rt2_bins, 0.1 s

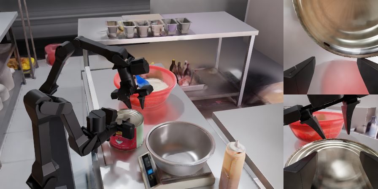R 317 -57 130, 68 72 -11, 73 -68 1, 56. L 398 25 121, 22 -24 -95, -75 57 -32, 56. Camera 142 -1009 802, 23 84 -50, 96 -26 0

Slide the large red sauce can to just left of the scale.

0 130 128 128 129 127 127 91 129 127 128 128 128 128 92
